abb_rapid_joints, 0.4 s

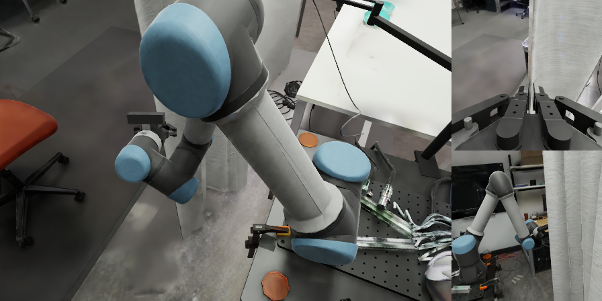R joints -178 -53 128 -198 -146 52, 518 -56 101, 33 -82 -47, -93 -37 -1, 5. Camera 96 429 734, 24 -58 -78, -92 -38 0
MoveAbsJ [-178.3,-53.1,128.1,-198.4,-146.1,51.8], vmax, fine, tool0;
g_MoveTo 4.8;

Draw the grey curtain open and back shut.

MoveAbsJ [-173.7,-54.3,127.3,-190.2,-148.2,58.9], vmax, fine, tool0;
g_MoveTo 0.0;
